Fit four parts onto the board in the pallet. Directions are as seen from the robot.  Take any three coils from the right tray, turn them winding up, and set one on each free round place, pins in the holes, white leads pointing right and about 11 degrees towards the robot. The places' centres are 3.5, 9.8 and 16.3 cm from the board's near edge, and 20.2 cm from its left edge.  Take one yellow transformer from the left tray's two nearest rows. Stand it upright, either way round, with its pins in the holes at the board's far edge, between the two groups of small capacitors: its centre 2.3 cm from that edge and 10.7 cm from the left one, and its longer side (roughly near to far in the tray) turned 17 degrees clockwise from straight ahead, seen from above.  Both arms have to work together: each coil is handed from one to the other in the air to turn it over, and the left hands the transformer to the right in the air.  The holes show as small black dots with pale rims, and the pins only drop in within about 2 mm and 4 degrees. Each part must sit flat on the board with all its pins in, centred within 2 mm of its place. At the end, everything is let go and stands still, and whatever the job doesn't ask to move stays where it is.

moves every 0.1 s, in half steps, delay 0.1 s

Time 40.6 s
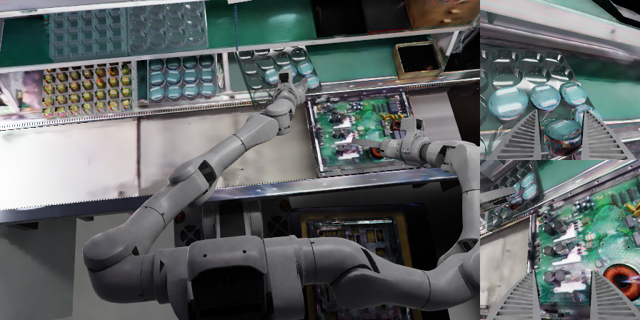C573 R596798356457580542588547502081e612719249 L542802422525563574596472492066e456721308

L504510495
L501510495
L505510492e504494502
L505508492e504492502
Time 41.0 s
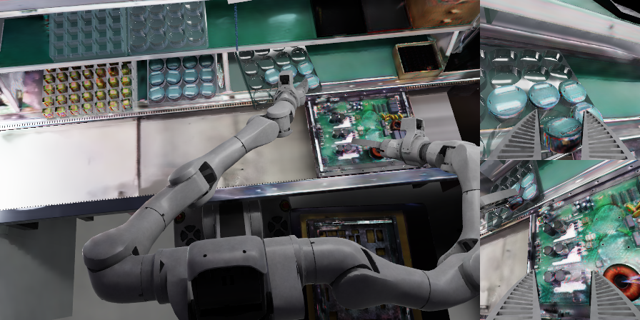C573 R596798356457580542588547502081e612719249 L543804420526562574596472490066e457722308

L493502504
L494502501
L499506498
L500508496
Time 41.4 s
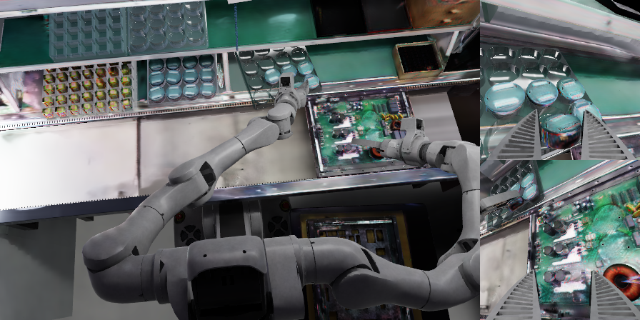C573 R595798356457580542588547502081e612719249 L543805420526562574596472490066e457721308

L503508493
L505506492
L504504495
L502504496
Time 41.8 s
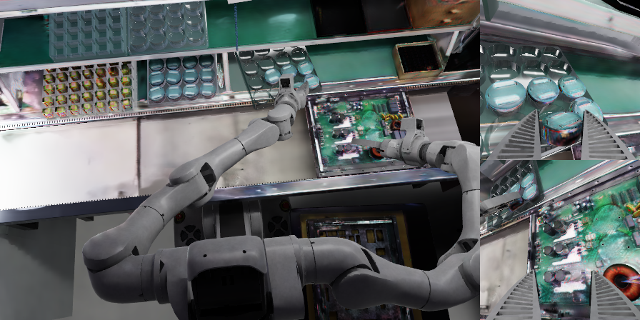C573 R595798356457580542588547502081e612719249 L543806420526562574596472491066e457721308

L501504497
L501504497
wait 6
L501502502
L501502502501500502494
L501500502501500502494
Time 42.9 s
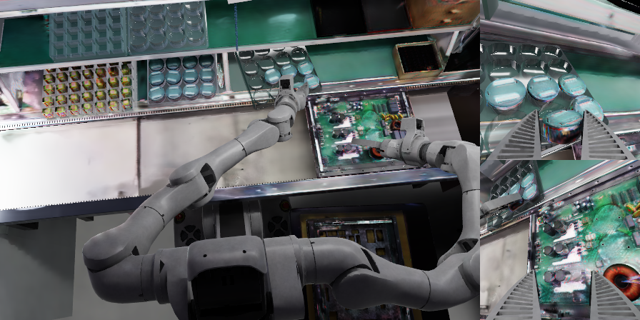C573 R595798356457580542588547502081e612719249 L543807419526562574596472490065e457722308

L501498502500500500488
L498498501500500500488
L498500501498500501488
L498502501498500501494
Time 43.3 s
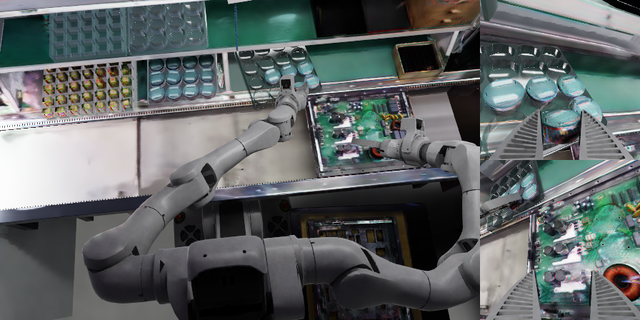C573 R595798356457580542588547502081e612719249 L544806419526562574596473490059e458721308

L502500499500500500494
R496498500499500503500 L502490499500500500494
R491494501499502505500 L502482499500500500504
R481488500497506514500 L497466499
